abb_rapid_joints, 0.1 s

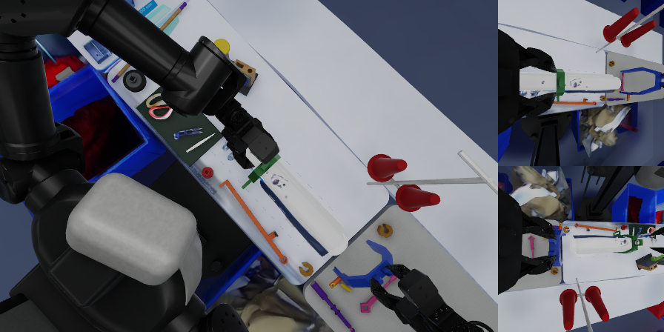R joints -25 -114 28 -107 -38 7 76, 341 -460 346, 2 26 -96, 100 -10 -1, 40. L joints 43 155 48 -122 101 26 -14, 340 -42 283, -1 -48 -88, -100 3 0, 52. Camera 263 -78 1104, 5 5 -100, 71 -70 0
T_ROB_R: MoveAbsJ [-25.0,-113.8,27.8,-107.4,-38.4,7.1,76.4], vmax, fine, tool0;
T_ROB_R: g_MoveTo 39.9;
T_ROB_L: MoveAbsJ [43.4,155.5,48.5,-122.1,101.3,26.3,-14.2], vmax, fine, tool0;
T_ROB_L: g_MoveTo 51.6;

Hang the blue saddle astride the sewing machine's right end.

T_ROB_R: MoveAbsJ [-28.3,-117.3,26.3,-114.2,-41.5,8.8,76.8], vmax, fine, tool0;
T_ROB_R: g_MoveTo 0.0;
T_ROB_L: g_MoveTo 51.7;
